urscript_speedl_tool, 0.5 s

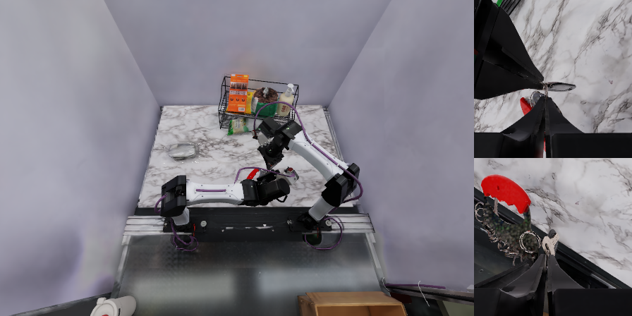R 149 761 378, -23 97 3, 80 17 57, 3. L 147 762 343, 42 45 79, 60 52 -62, 1. Camera 956, 1 87 49, 100 -1 0

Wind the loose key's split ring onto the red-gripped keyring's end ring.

speedl(in_tool([0.013, -0.001, 0.005, -0.07, -0.33, 0.06]), a=5) # right
rq_move(255) # right
speedl(in_tool([0.001, -0.002, 0.001, 0.00, -0.01, 0.01]), a=5) # left
rq_move(255) # left
